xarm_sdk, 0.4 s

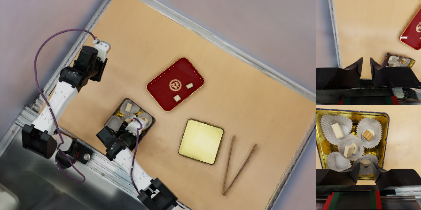R 180 101 40, 57 -3 -82, -6 -100 0, 44. L 337 348 170, 49 6 -87, 13 -99 0, 27. Camera 183 -42 1485, 12 8 -99, 52 -85 0
right.set_servo_cartesian([179.6, 101.2, 40.4, -179.9, -34.9, -3.3])
right.set_gripper_position(458)
left.set_servo_cartesian([337.3, 347.6, 169.8, 179.8, -29.8, 7.4])
left.set_gripper_position(279)

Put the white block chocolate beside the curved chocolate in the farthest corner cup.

right.set_servo_cartesian([213.0, 90.8, 111.3, -169.3, -34.9, 2.9])
right.set_gripper_position(455)
left.set_servo_cartesian([337.3, 347.6, 169.8, 179.8, -29.7, 7.3])
left.set_gripper_position(282)
